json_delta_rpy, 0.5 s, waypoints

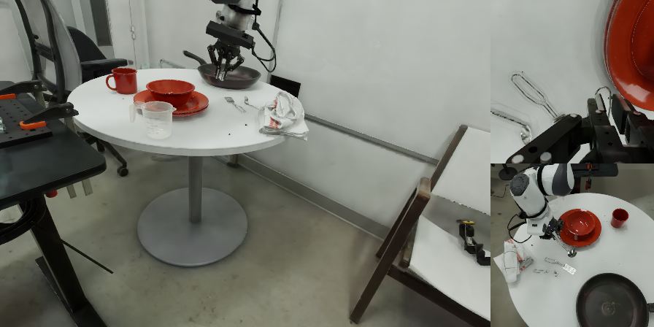R 686 -112 127, -1 24 -97, -53 82 21, 15. Camera 19 -754 353, 69 50 -53, 64 -76 11

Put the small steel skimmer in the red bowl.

{"arm": {"position": {"x": -105.5, "y": 31.7, "z": 32.6}, "rotation": {"roll": -8.9, "pitch": 10.6, "yaw": -4.7}, "grip": 0.00}}
